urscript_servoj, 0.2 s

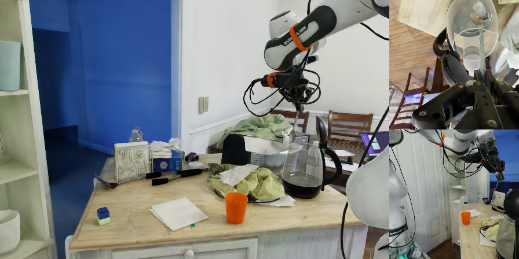R joints -50 -10 3 -118 -28 119 72, 324 -473 364, -15 -46 -87, 96 -29 -2, 9. Camera 85 557 493, 56 -80 -22, -82 -57 2
servoj([-0.8705, -0.1780, 0.0554, -2.0556, -0.4965, 2.0855, 1.2632])
rq_move(229)

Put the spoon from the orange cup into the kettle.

servoj([-0.8943, -0.0635, 0.0463, -1.9622, -0.5842, 2.1230, 1.3345])
rq_move(254)
